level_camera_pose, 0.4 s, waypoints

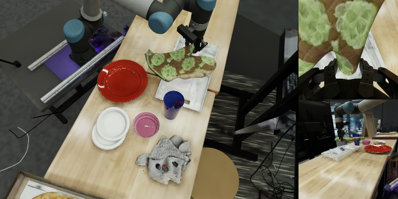R 203 752 670, 0 100 9, -65 -6 76, 44. Camera 900, 0 89 46, 100 0 0
R551688417500600509435494576044

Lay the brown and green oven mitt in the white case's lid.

R565699388503599510476491597003
